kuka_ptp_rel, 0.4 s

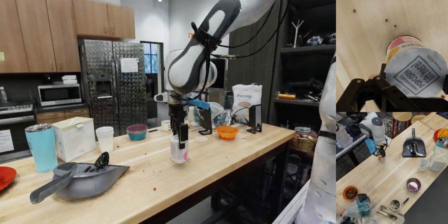R joints 3 -3 10 -146 0 144 -53, 441 98 101, 0 -2 -100, -91 40 -1, 73. Camera -27 520 385, 76 -60 -24, -63 -78 -2

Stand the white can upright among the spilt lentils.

PTP_REL {A1 -2.42, A2 -0.59, A3 -3.44, A4 -1.15, A5 -0.33, A6 0.54, A7 -6.89}
GRIP(60.5)
